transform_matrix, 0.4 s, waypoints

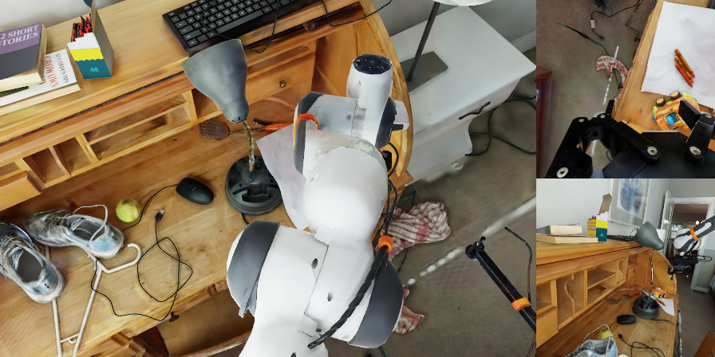R 510 -464 318, -9 -7 -99, 88 47 -11, 89. Camera 32 -61 1311, 46 -16 -87, -33 -94 0
matrix: -0.471 0.878 -0.090 0.510 0.882 0.466 -0.070 -0.464 -0.020 -0.112 -0.993 0.318; gripper: 0.089

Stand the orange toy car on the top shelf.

matrix: -0.112 0.979 -0.173 0.557 0.981 0.080 -0.179 -0.497 -0.161 -0.190 -0.969 0.296
